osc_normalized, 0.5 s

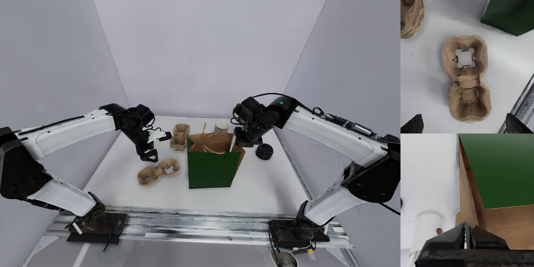R 251 -156 252, 36 16 -92, -8 99 14, 4. L 239 218 185, 14 -27 -95, -90 -45 0, 82. Camera -177 12 696, 74 0 -67, 3 -100 3

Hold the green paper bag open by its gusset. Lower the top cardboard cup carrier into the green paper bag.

[0.000, -0.002, 0.000, 0.000, 0.000, 0.000, 0.94, -0.045, -0.117, 0.416, -0.271, -0.107, -0.147, -0.77]
